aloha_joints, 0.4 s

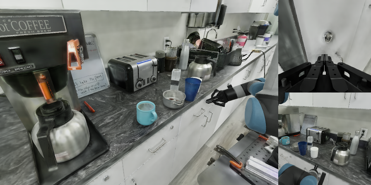R joints -242 -61 140 -152 -36 -2, 452 -140 -71, 64 53 -56, -61 -10 -79, 1. Camera 47 639 425, 75 -44 -49, -52 -85 -2
[-4.228, -1.057, 2.440, -2.654, -0.626, -0.043, 0.01]

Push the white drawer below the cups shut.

[-4.247, -1.083, 2.453, -2.619, -0.636, -0.072, 0.00]
